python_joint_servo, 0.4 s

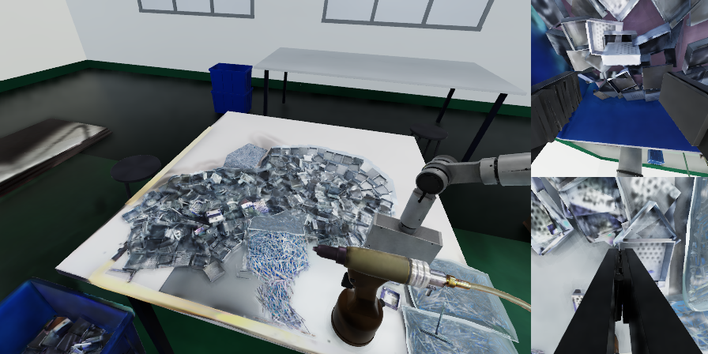R joints 33 48 -37 -71 114 57 69, 649 -331 39, 1 0 -100, -41 -91 0, 1. L joints 22 0 14 -111 -108 37 -77, 331 541 -81, -34 -23 -91, 81 -57 -16, 72. Base. Camera 251 -3 624, 81 -1 -59, 1 -100 3
right.servo_j([0.574, 0.838, -0.651, -1.240, 1.981, 1.000, 1.199])
right.gripper.move(0.001)
left.servo_j([0.389, -0.008, 0.248, -1.946, -1.881, 0.645, -1.337])
left.gripper.move(0.072)
base.move(0.000, 0.000, 0.000)

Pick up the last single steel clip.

right.servo_j([0.610, 0.826, -0.651, -1.256, 1.986, 1.025, 1.202])
right.gripper.move(0.000)
left.servo_j([0.384, -0.034, 0.234, -1.968, -1.878, 0.664, -1.342])
base.move(0.000, 0.000, -0.001)
